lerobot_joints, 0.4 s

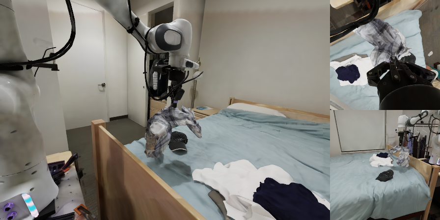R joints -9 -2 1 -121 2 118 12, 531 -69 351, 1 4 -100, 34 94 4, 10. Camera 90 -509 487, 64 73 -26, 76 -64 7
{"j1.pos": -9.2, "j2.pos": -2.4, "j3.pos": 1.0, "j4.pos": -120.6, "j5.pos": 2.0, "j6.pos": 118.3, "j7.pos": 11.7, "grip.pos": 11}

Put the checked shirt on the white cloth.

{"j1.pos": -12.4, "j2.pos": 3.1, "j3.pos": -3.3, "j4.pos": -111.2, "j5.pos": 0.6, "j6.pos": 115.6, "j7.pos": -16.8, "grip.pos": 0}
